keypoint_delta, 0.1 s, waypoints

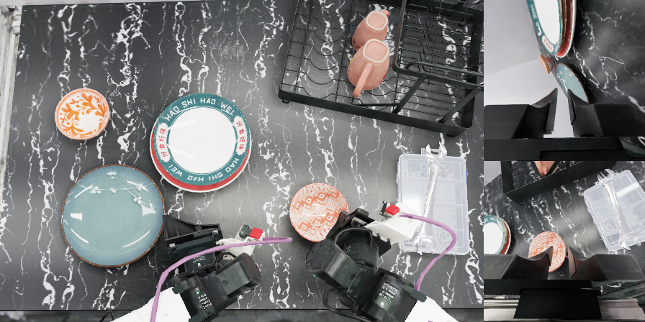R 209 913 124, 24 52 82, 88 23 -41, 35. L -133 939 117, -25 50 83, 10 87 -49, 22. Camera 1025, 0 97 25, 100 0 0

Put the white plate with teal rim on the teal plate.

R500501499503501499495498503 L520494522526508500526501506
